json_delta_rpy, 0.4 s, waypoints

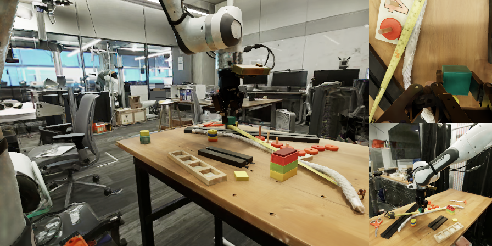R 630 111 97, 2 -2 -100, -100 9 -3, 34. Camera 64 -313 227, 64 74 -20, 76 -65 -3

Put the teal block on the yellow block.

{"arm": {"position": {"x": -114.7, "y": 139.7, "z": 10.2}, "rotation": {"roll": 1.1, "pitch": 1.4, "yaw": -13.8}, "grip": 0.00}}
